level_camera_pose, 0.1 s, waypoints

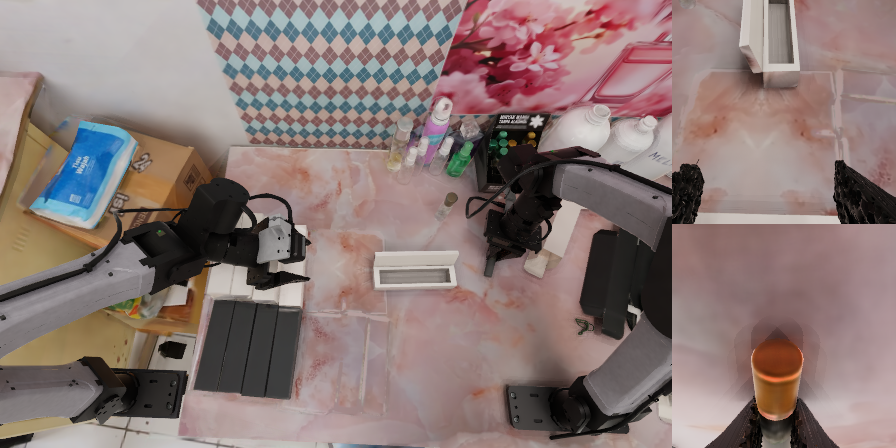R 319 714 210, -11 95 -29, 93 -1 -37, 16. L -67 606 169, 80 60 -1, 0 -1 -100, 65. Camera 728, -1 93 37, 100 1 0
R580678302489595471593499463016 L483651292580560499500499400065

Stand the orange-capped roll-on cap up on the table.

R580678303489595471593500464007 L483652292580560501501500400066
